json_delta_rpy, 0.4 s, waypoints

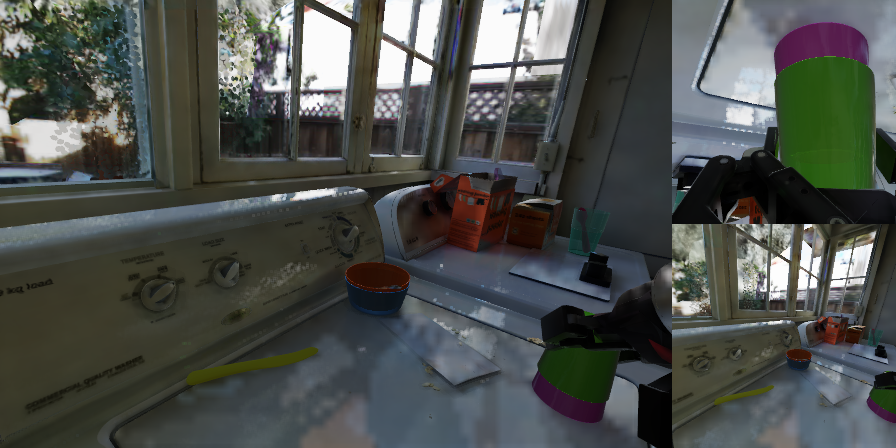R 441 229 77, 51 -50 -69, 73 69 4, 67. Camera 346 690 306, 77 -58 -26, -58 -81 7

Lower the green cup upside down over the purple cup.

{"arm": {"position": {"x": -1.3, "y": 1.9, "z": -7.8}, "rotation": {"roll": 0.8, "pitch": 0.8, "yaw": -0.1}, "grip": 1.00}}
